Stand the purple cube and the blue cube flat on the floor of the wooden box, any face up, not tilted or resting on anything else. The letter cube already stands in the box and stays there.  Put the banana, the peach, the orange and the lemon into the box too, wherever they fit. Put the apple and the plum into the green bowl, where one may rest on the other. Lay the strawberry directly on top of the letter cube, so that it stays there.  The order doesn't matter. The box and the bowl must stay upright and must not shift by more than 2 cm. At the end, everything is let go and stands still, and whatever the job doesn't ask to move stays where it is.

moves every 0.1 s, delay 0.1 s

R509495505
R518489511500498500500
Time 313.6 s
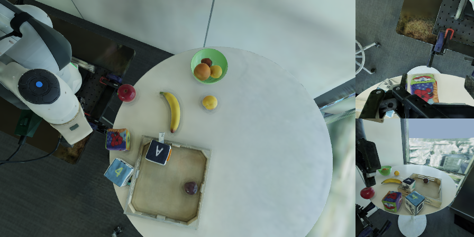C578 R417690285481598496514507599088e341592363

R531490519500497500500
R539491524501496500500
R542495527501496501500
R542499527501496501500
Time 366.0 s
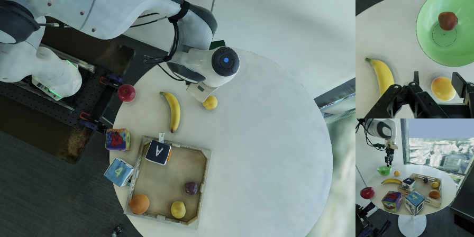C578 R521711333494597523599503512056e418597338

R521503542504503497500
R519503529503503497500
R519507524503503497500
R520510520503504497500
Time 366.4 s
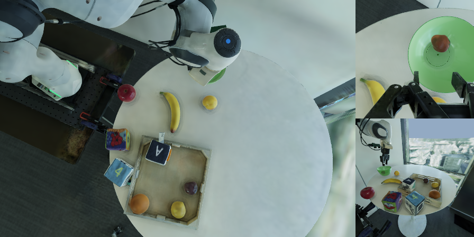C578 R523711345494597524599503512056e419597341

R520512519503504497500
R520512518503503497500
R519511517503503497500
R519509514503503497500
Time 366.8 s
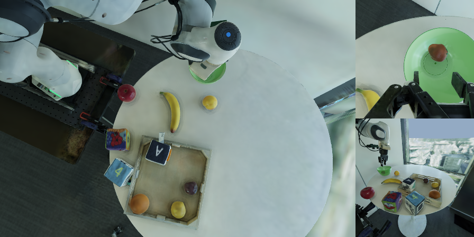C578 R524713351494597525599503511056e420598342

R519507510503503497500
R518508507503503497500
R518509506503503497500
R518510506503503497500
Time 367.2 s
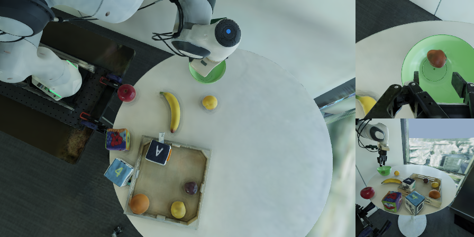C578 R524715354494597525599503511056e421598342

R518511506503503497500
R517509505503503497500
R517507504502503497500
R517505502502503497500
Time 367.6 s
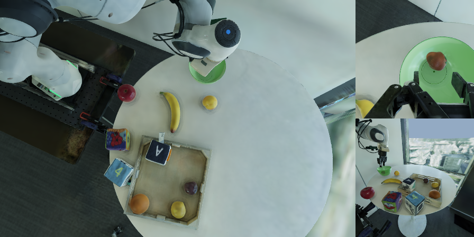C578 R525717355494597525599503511056e422599343

R516504502502503497500
R516503501502503497500
R516503500502503497500
R514503500502502497500
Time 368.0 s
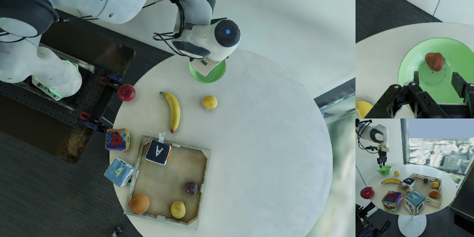C578 R526717356495597526599502510056e422599343

R511502500
R508501499
R505500499
R502499499
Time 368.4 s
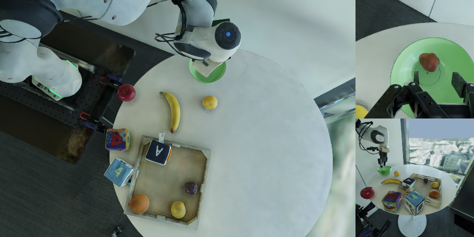C578 R528718356498596527600500508056e423600342

hold
R499499499
R498500499
R498500499
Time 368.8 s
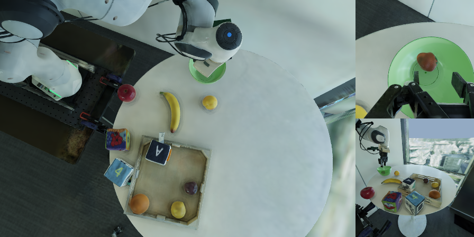C578 R529718356498596527600499508056e424600342

R498500500
R498500500
R498500501
R498500501
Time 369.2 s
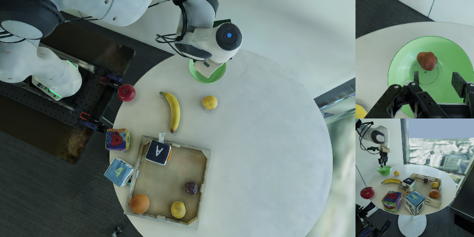C578 R529718356498596527600499509056e424601342

R498500501
R498500500
R498500500
R498500500
R498500500
R498500500
R498512502500501501500
R497525504
R498529505
R501528505
R503529506
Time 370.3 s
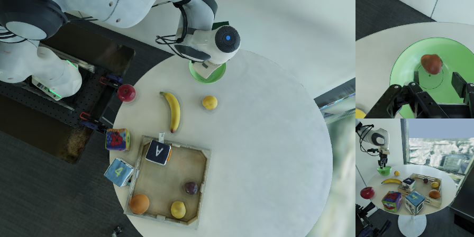C578 R527723357496596528600502509056e426602342

R505528507
R505526507
R505522506
R504519505
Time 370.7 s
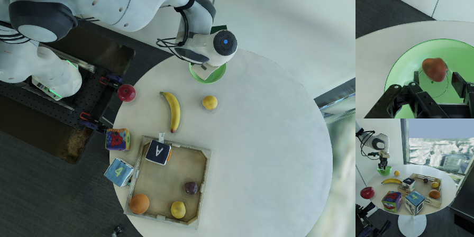C578 R527731359496596528600502508056e429605343

R504515504
R504513503
R504511503
R505508502
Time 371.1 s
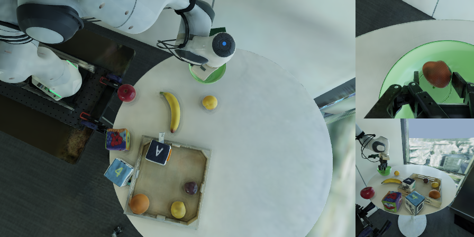C578 R527735360496596527600502508056e431606343

R504508503
R504508503
R504506503
R504505502
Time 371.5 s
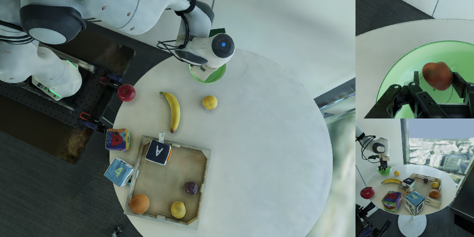C578 R527737361496596527600502508056e432607343

R504503502
R505502501
R505502501
R505502501
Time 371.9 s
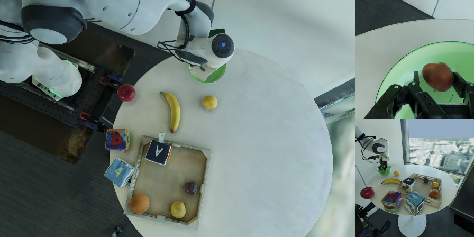C578 R527738361496596527600502508056e432608343

R503501501500500498460
R501501502500500499460
R500499502501500499460
R500498501501500500460
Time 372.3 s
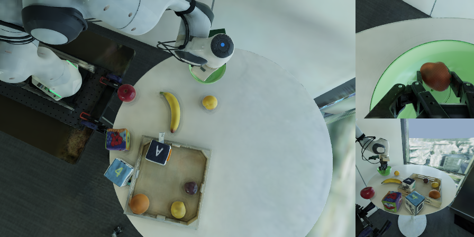C578 R528738361498596527600500508048e432608343

R499498500501500500460
R499498500500500500460
R499498500
R499498500
R499498500
R499498500
R499498499
R499498499
R499498499
R499498499
R499498499
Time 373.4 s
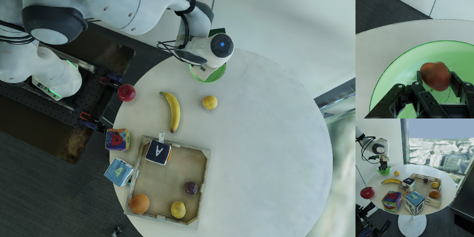C578 R529738361498596527600500508048e432608343

R499498498
R499498498
R499498499
R498499499
R498499500
hold
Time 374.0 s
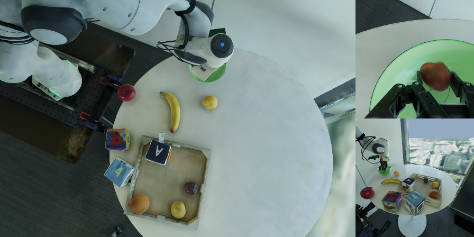C578 R529738361498596528600500508048e432607343

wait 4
R500491497
R500482494
R499463486
R496447478
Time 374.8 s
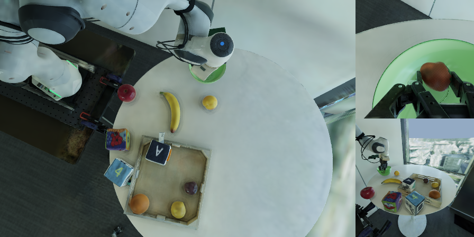C578 R528735360498596527600499508048e430606343

R491440467
R487438458
R482451455
R479464456
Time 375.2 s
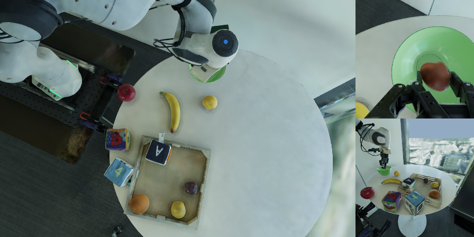C578 R527718351499596527600499507048e423600341

R478475460
R477483462
R477487462
R477488461
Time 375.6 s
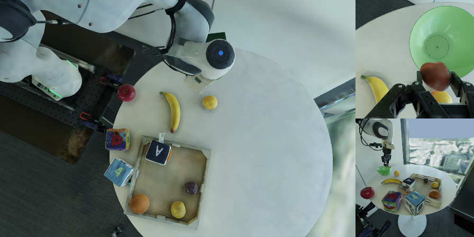C578 R521710338498596527600500506048e415595339

R477490460
R476491459
R477492459
R476494459
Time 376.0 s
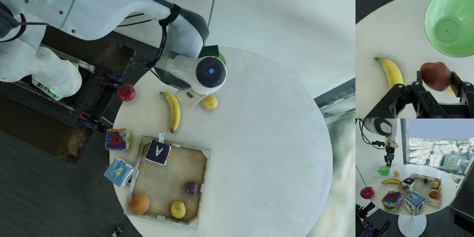C578 R514707325498596527600500506048e411593337

R476495459
R476497460
R477497460
R477497460
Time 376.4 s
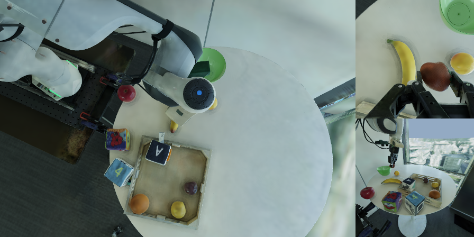C578 R507706312498596527600500506048e408592335

R478497460
R478496460
R478496459
R478496460
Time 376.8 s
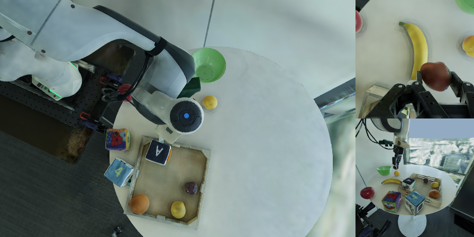C578 R500706299498596527600501506048e405591332

R478497459
R478497459
R479497459
R479499459
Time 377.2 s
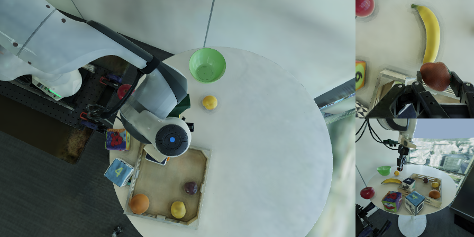C578 R492706287498596527600501506048e403591330

R480500458
R481501458
R483506459
R486509463
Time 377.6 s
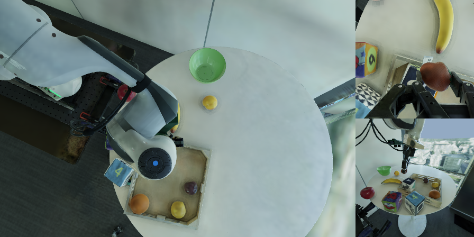C578 R484706275498596527600500506048e402591327

R492510471
R497515478
R501517482
R504516485
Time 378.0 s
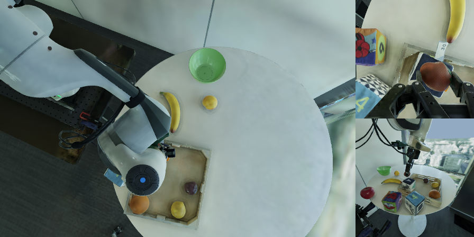C578 R478709269498596528600500506048e402591325

R506516487
R508515489
R509512490
R509512491
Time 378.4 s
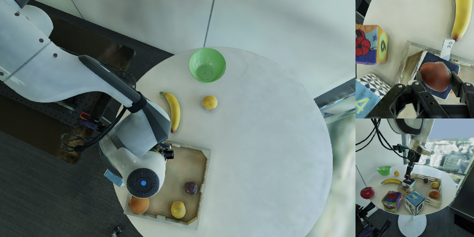C578 R477713268497596528600501507048e403592324

R509512492
R509511493
R509512494
R509513496
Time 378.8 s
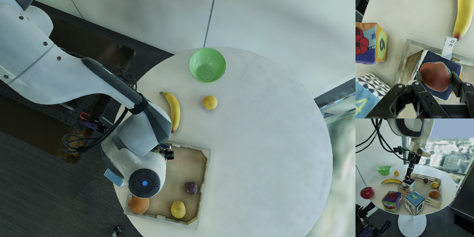C578 R477715267496596528600502507048e404593323

R509511496
R510509496
R510506496
R511505496
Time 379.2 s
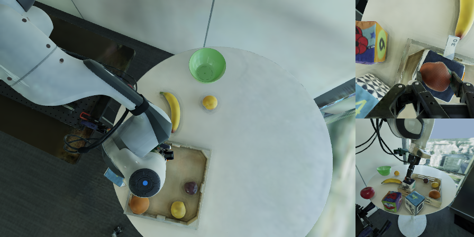C578 R477716267496596528600502507048e405593323

R511504496500499498518
R511504496500499498518
R510504496500499498518
R509503496500500498512
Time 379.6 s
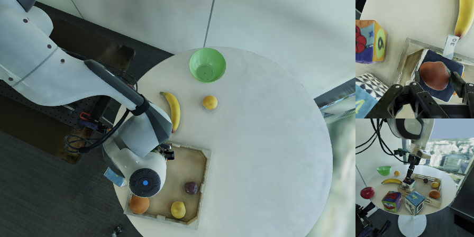C578 R477717267497596528600501508058e405594323

R506502496
R503500497
R500499498
hold
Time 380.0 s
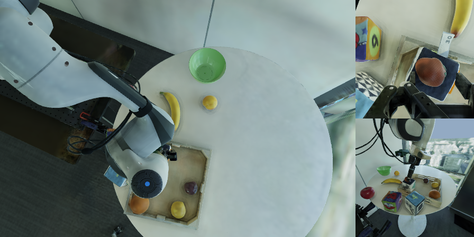C578 R479718266498596527600500508066e407594322

hold
R499499501
R499499502
R499499502
R499499502
R498499501
R498499501
R498499501
R499499501
R499499502
R499499502
R499499502
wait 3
R500485499499500500500
R502471497
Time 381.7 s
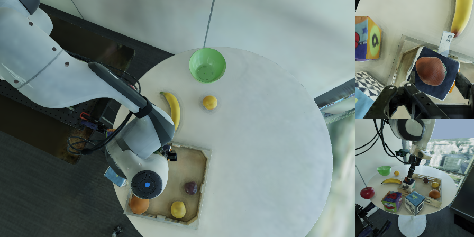C578 R479718266498596528600500507066e407594322

R505463502497499500500
R508460508495499500500
R510471521494499501500
R511483532493499502500
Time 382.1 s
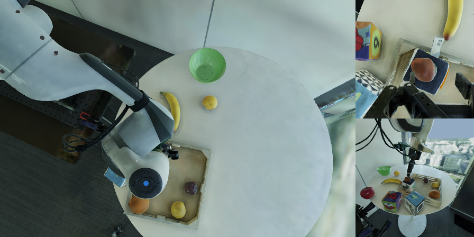C578 R482708268500596527600498509066e404592325

R511499541492499502500
R510510544491499502500
R509515542489499501500
R509518540489500500500
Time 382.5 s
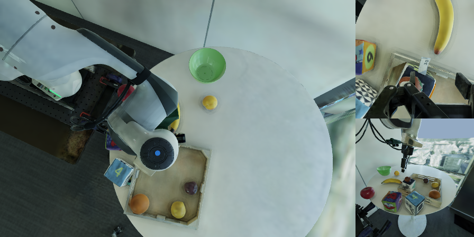C578 R487706280498598522599499511066e401590330

R508519539489500499500
R508519538489500499500
R508520537489499498500
R509521537489499498500
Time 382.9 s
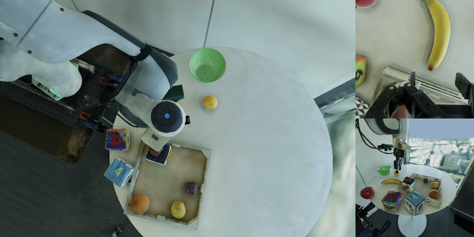C578 R490712293497599514599501513066e400589334

R510521536490499498500
R509523532491500498500
R508522526492500498500
R507521519493500498500
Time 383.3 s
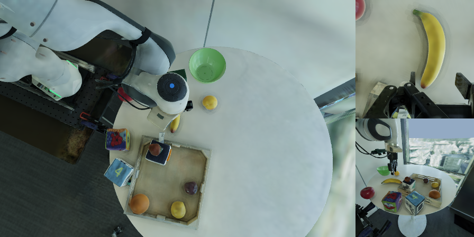C578 R493718305498600507599501515066e401589337

R507520514494500498500
R507518510495500498500
R507516507496500499500
R507515505497500499500
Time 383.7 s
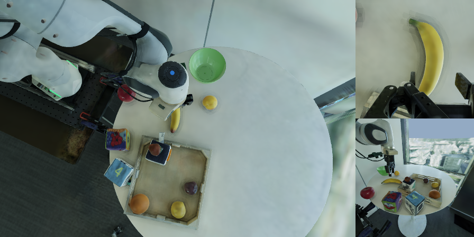C578 R494723310499600503599501515066e403589339

R507514503497500499500
R507514501497500499500
R506514501497501498500
R506515502497501498500
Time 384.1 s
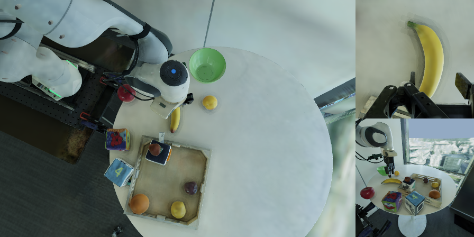C578 R494725311498600503599501515066e405590338

R505512501497500499500
R505509501
R506506500
R506504500
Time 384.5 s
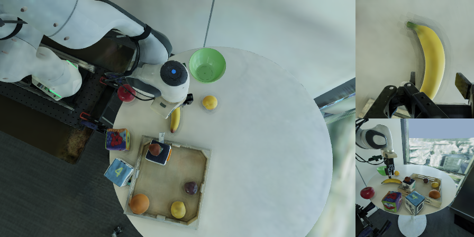C578 R494728312498600502599501515066e406590338

R506504500
R505504500
R503504500
R502502499
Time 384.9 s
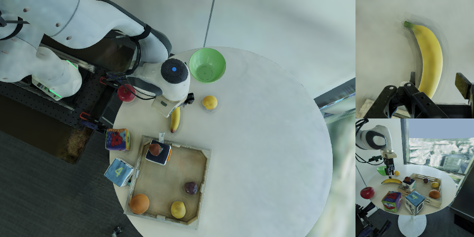C578 R496728312499600500599501515066e407591338

R501501498
R500499498
R500499498
R500499498
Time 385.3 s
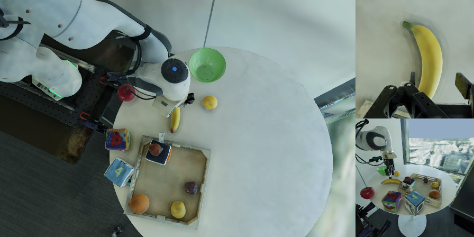C578 R496729312499600500599501515066e407591338

hold
hold
hold
hold
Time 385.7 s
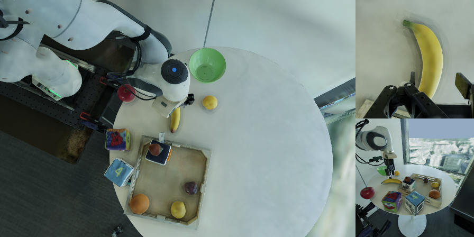C578 R496729312500600500599501515066e407591338

R501502501
R501506500
R501514500
R501521500
R500524500
R500523500
R500520500
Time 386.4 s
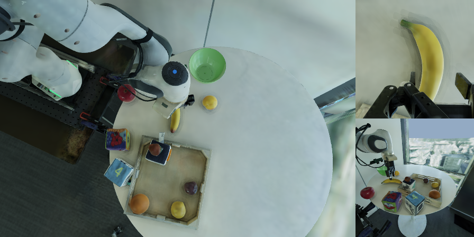C578 R496733312500600500599500515066e410592337

R500514500
R500511500
R501510500
R501509500
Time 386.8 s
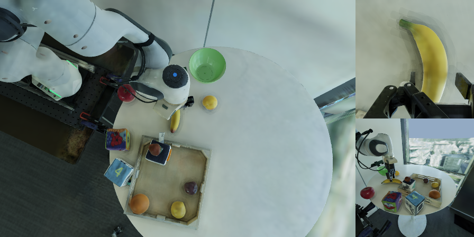C578 R496738312499600500599501515066e413594336

R501508500
R500507500
R500505499
R501504499
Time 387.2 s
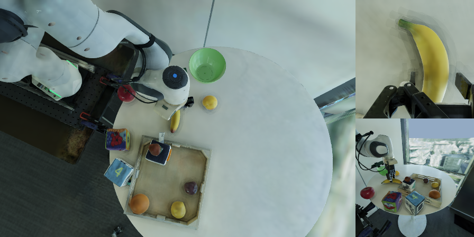C578 R496739312499600500599501515066e414595336

R501503499
R501502499
R501502499500499499460
R500501499500499499460
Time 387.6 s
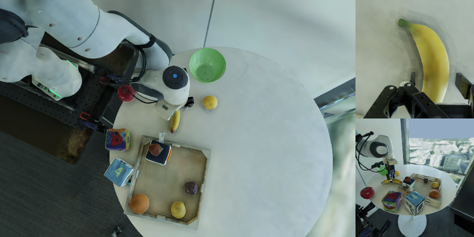C578 R496740312500600500599500515064e414595336

R500501500500499500460
R499500500500499500460
R499499500500499500460
R499499500500499500465
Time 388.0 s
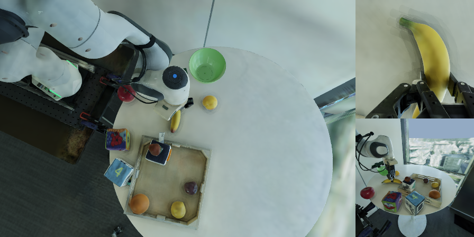C578 R496740312500600500599500515035e414595336

R498500500500499500467
R498500500500499500467
R498500500500499500467
hold
hold
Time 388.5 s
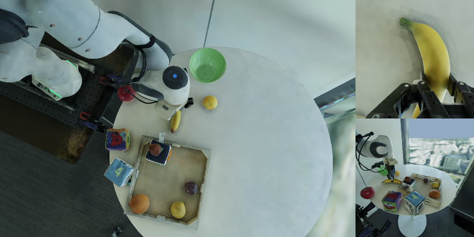C578 R496740312500600500599500515034e414595336

hold
hold
hold
hold
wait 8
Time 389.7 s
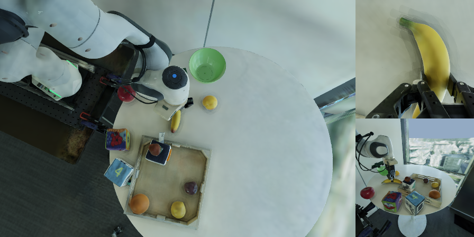C578 R496740312500600500599500516034e414595336

R499490500
R499480500
R499458500
R500438499
R499431493
R499431488
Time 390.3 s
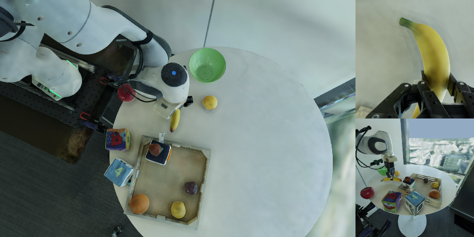C578 R496732312500600500599500516034e409592337

R497437472
R495443459
R495455452
R496464451
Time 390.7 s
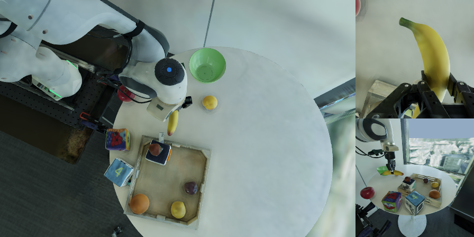C578 R494715303501600499599499516034e398587339

R498471455
R500476458501501501490
R501478458
R502480458
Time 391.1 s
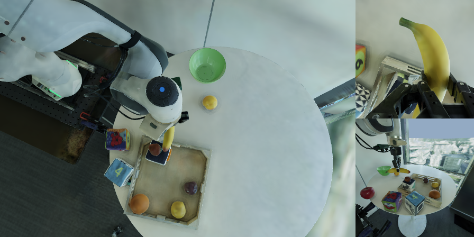C578 R490708289501600499599499515034e395587337

R502481456
R503482454
R504484454
R504485453
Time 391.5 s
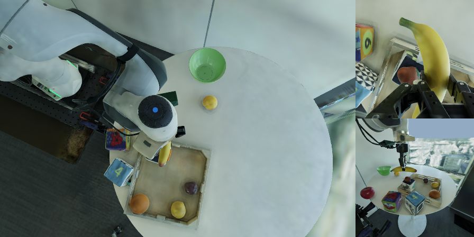C578 R487703275501600498599500515034e395587335

R505485453
R506485454
R506487453
R506488452
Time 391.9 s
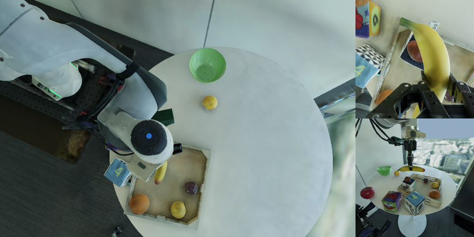C578 R484700262500600498599500515034e397588331

R506490452
R506497452
R507503453
R508516457
